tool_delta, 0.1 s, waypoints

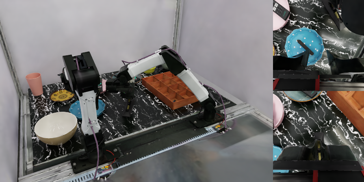R -43 655 1046, 11 59 80, 99 0 -13, 9. L -230 623 923, 49 71 52, 74 -2 -67, 65. Camera 705, 0 51 86, 100 0 0

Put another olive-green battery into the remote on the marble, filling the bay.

R492502506500500498491 L500500499500500500500
